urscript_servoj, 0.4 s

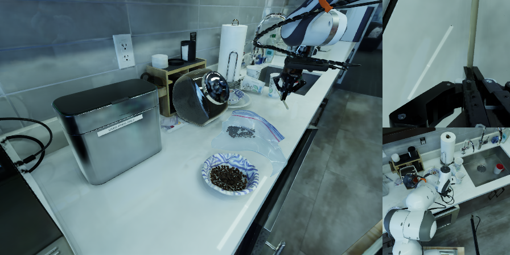R joints 18 16 -31 -122 14 136 13, 562 -122 84, 2 2 -100, 59 81 2, 5. Camera 81 566 402, 75 -38 -54, -44 -90 1
servoj([0.3145, 0.2832, -0.5484, -2.1246, 0.2425, 2.3815, 0.2347])
rq_move(239)

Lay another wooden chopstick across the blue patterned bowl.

servoj([0.3124, 0.3937, -0.4976, -1.9126, 0.2372, 2.2601, 0.2396])
rq_move(254)
